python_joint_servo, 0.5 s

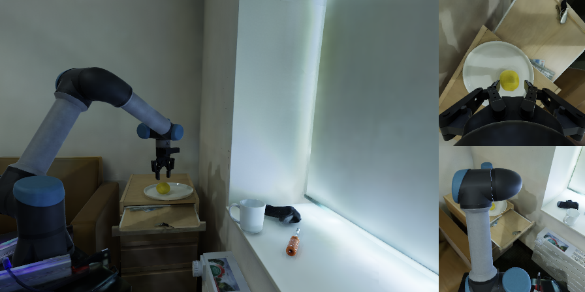R joints -171 -56 85 -118 -90 101, 652 235 143, -1 0 -100, -100 5 1, 59. Camera -284 -845 508, 79 60 -14, 61 -79 2
arm.servo_j([-2.990, -0.974, 1.475, -2.060, -1.570, 1.769])
arm.gripper.move(0.059)

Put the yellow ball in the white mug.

arm.servo_j([-2.973, -0.922, 1.452, -2.089, -1.570, 1.769])
arm.gripper.move(0.085)
